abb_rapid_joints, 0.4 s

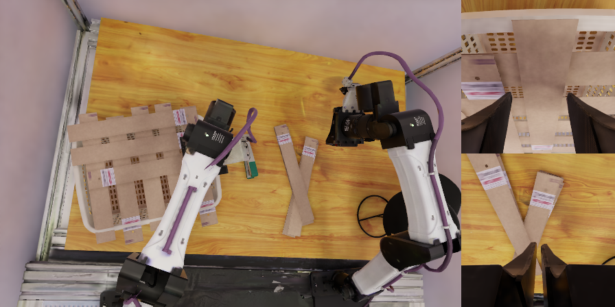R joints 11 126 128 -79 3 10, 433 -224 159, 23 -1 -97, 1 -100 1, 4. L joints -23 123 115 -82 2 57, 378 172 126, -1 -4 -100, -99 -17 2, 56. Camera 302 198 827, 13 -19 -97, -2 -98 19
T_ROB_R: MoveAbsJ [11.0,125.9,127.6,-78.7,2.8,10.5], vmax, fine, tool0;
T_ROB_R: g_MoveTo 4.4;
T_ROB_L: MoveAbsJ [-23.1,123.2,115.3,-81.6,1.6,57.1], vmax, fine, tool0;
T_ROB_L: g_MoveTo 56.4;

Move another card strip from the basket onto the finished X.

T_ROB_R: g_MoveTo 4.3;
T_ROB_L: MoveAbsJ [-23.2,122.4,110.3,-77.7,1.9,56.5], vmax, fine, tool0;
T_ROB_L: g_MoveTo 57.1;
